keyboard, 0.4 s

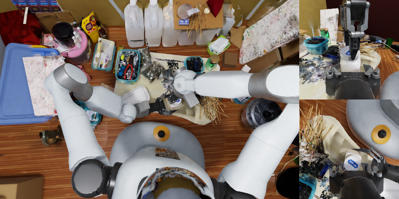R 141 1015 244, -1 100 1, -86 0 -50, 57. L 145 1073 240, 87 42 26, 28 0 -96, 80. Camera 1128, 0 97 24, 100 0 0

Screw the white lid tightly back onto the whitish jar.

R> w1 x41 L> a1 w3 q1 x62
